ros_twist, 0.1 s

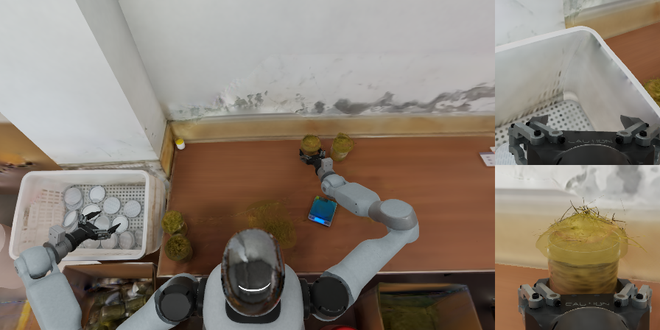R 740 -271 59, 91 23 -34, 25 -97 -1, 85. L 305 569 197, 73 -38 -58, -49 -87 -4, 101. Camera -104 -5 1273, 52 3 -85, 2 -100 -2

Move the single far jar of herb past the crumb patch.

right_twist: {linear: {x: 0.007, y: -0.009, z: -0.018}, angular: {x: 0.00, y: 0.00, z: 0.00}}
right_gripper: {position: 0.044}
left_twist: {linear: {x: 0.000, y: 0.000, z: 0.000}, angular: {x: 0.00, y: 0.00, z: 0.00}}
left_gripper: {position: 0.101}
